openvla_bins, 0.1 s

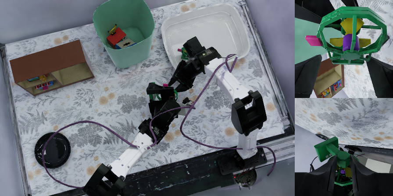R 96 -40 1296, -54 38 75, 75 62 23, 28. L 31 -14 1273, 10 -62 77, 18 78 60, 92. Camera 1387, 0 -23 -97

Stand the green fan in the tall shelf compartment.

128 128 128 128 128 128 0 128 128 129 128 129 128 143
